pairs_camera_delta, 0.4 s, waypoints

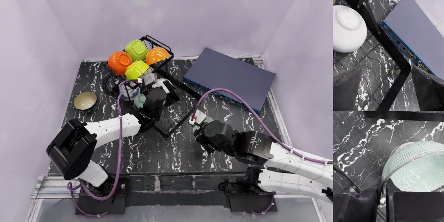R 131 113 723, -47 -10 87, 67 -69 28, 6. L 12 -83 833, 22 -66 72, 80 -30 -52, 75. Camera 850, -2 -51 -86

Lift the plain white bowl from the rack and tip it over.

R: position x=+54 y=+38 z=+32 rotation rx=-11.6 ry=+18.2 rz=-13.2 grip=-6 | L: position x=-8 y=-24 z=+44 rotation rx=+5.8 ry=-22.0 rz=-4.6 grip=-1
